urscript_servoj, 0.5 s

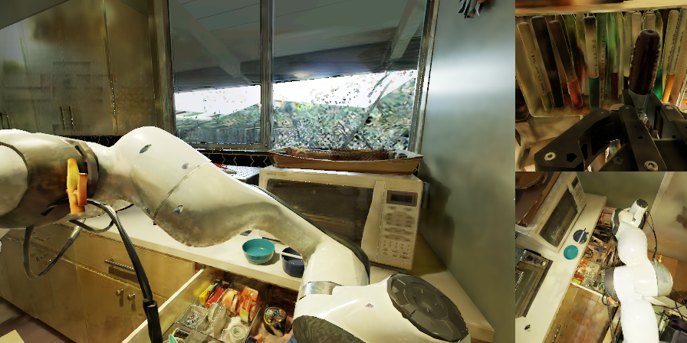R joints -52 48 -15 -81 35 129 -91, 369 -644 -72, 25 4 -97, -11 99 2, 18. Camera 33 -602 431, 86 49 -17, 49 -87 0
servoj([-0.9140, 0.8460, -0.2595, -1.4188, 0.6044, 2.2565, -1.5809])
rq_move(203)

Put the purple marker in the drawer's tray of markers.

servoj([-0.9329, 0.9707, -0.2294, -1.3269, 0.6239, 2.3032, -1.6102])
rq_move(255)
